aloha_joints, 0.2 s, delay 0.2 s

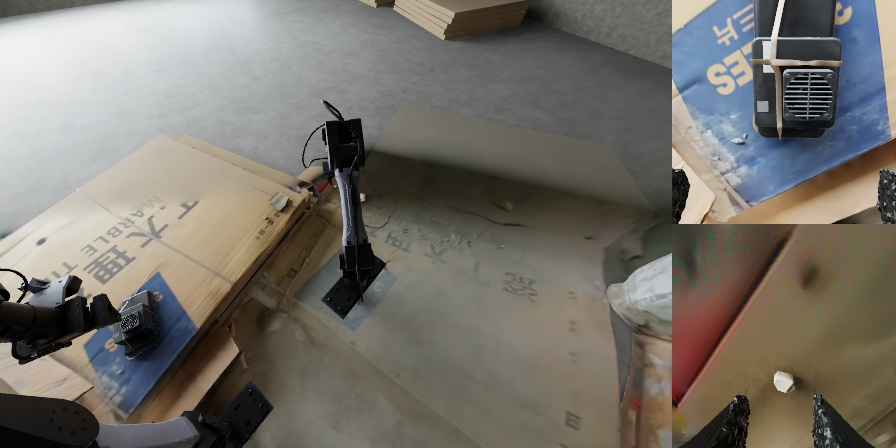R joints -43 148 113 -56 0 0, 350 -552 31, -1 1 -100, -69 -73 0, 33. L joints 6 98 85 -71 4 26, 336 258 250, 11 -5 -99, -34 -94 1, 94. Camera -120 1 795, 36 -42 -83, -76 -65 0
[0.111, 1.713, 1.489, -1.231, 0.063, 0.447, 1.00, -0.750, 2.587, 1.977, -0.971, -0.007, -0.001, 0.35]

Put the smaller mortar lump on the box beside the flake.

[0.111, 1.713, 1.489, -1.231, 0.063, 0.447, 1.00, -0.751, 2.608, 1.962, -0.933, -0.008, -0.015, 0.36]
